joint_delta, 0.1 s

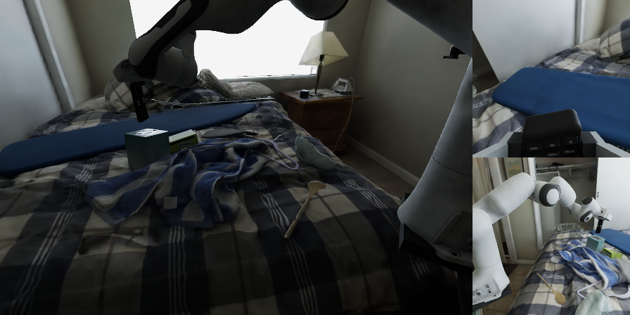R joints -6 59 13 -70 13 182 26, 882 15 385, 80 12 -59, 7 -99 -10, 39. Camera 145 504 518, 49 -74 -46, -83 -55 -1

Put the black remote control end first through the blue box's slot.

R496533508549495496495461
